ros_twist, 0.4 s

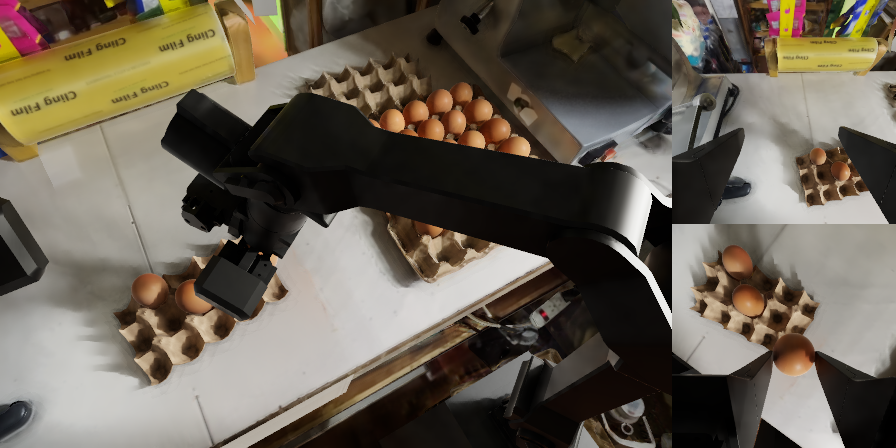R 313 -25 136, 25 18 -95, 59 -81 0, 37. L 351 219 290, 76 -3 -65, -3 -100 1, 86. Camera 70 5 611, 43 -23 -87, -47 -88 1

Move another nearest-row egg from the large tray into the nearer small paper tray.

right_twist: {linear: {x: -0.035, y: 0.079, z: -0.007}, angular: {x: 0.01, y: 0.00, z: 0.28}}
right_gripper: {position: 0.032}
left_twist: {linear: {x: 0.000, y: 0.000, z: 0.000}, angular: {x: 0.00, y: 0.00, z: 0.00}}
left_gripper: {position: 0.086}
